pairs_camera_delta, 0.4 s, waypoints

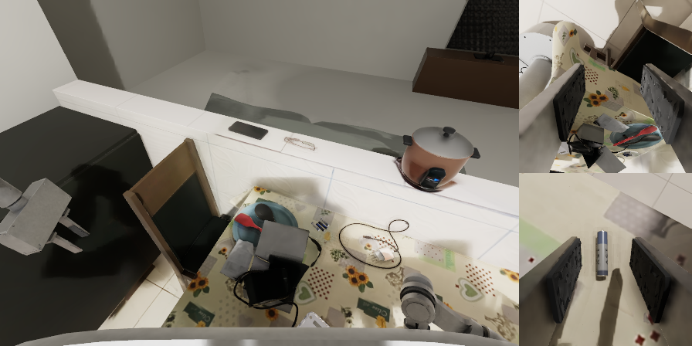R 339 585 552, 6 99 16, -100 7 -6, 35. L -505 190 692, 30 67 68, -12 -68 73, 42. Base. Camera 850, -1 -73 -68

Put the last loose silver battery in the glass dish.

R: position x=+3 y=+19 z=+10 grip=-1 | L: position x=+0 y=+0 z=+0 rotation rx=+0.1 ry=+0.0 rz=+0.0 grip=+1 | base forward=+0 left=+0 turn_left=+0.0
